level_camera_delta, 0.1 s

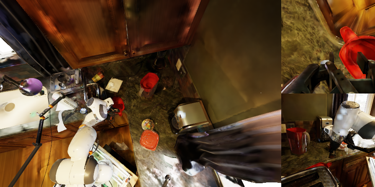R -225 1191 354, 40 91 9, -90 37 24, 42. Camera 1324, 0 91 41, 100 0 0

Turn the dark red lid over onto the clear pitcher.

R487510480506483479499
